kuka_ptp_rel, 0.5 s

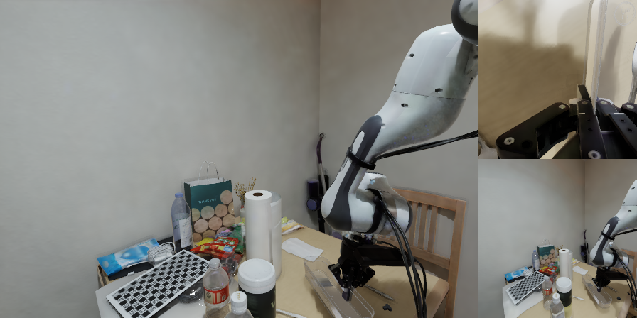R joints -12 26 2 -138 32 165 -13, 474 -96 60, 7 14 -99, 46 88 15, 3. Camera 175 471 539, 80 -58 -15, -59 -80 -4

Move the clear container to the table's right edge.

PTP_REL {A1 -17.30, A2 4.24, A3 5.13, A4 7.53, A5 5.64, A6 -13.17, A7 -20.86}
GRIP(0.2)
